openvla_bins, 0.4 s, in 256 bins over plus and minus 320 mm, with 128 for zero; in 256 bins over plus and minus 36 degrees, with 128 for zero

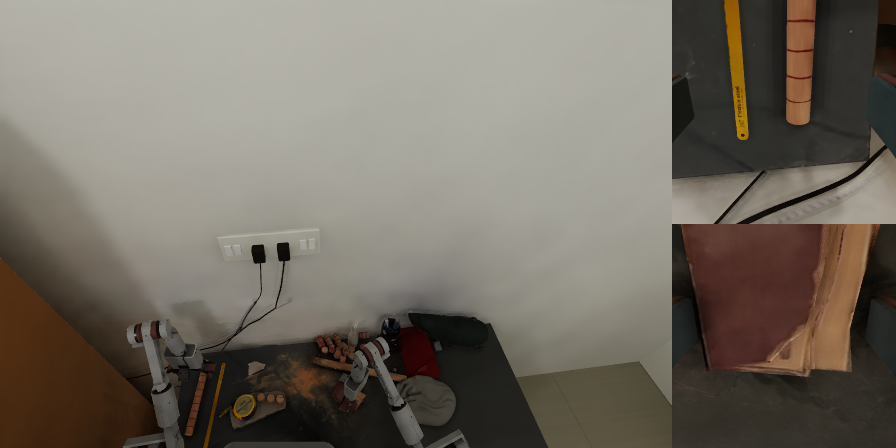R 59 589 1205, -3 69 72, 59 -57 57, 77. L -441 485 1136, -2 70 72, -100 -1 -2, 78. Camera 1275, 2 -70 -72

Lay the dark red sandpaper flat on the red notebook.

128 128 128 128 128 128 255 128 128 128 128 128 128 254
